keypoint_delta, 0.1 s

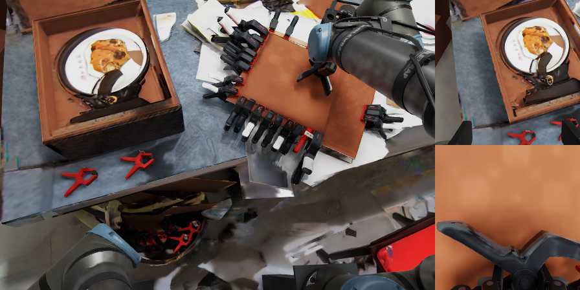R 332 680 564, -17 98 13, 41 -5 91, 36. L -398 336 271, -6 87 49, 100 4 5, 88. Camera 768, 2 91 41, 100 -2 0

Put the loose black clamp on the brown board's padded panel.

R500515500513499527488502472
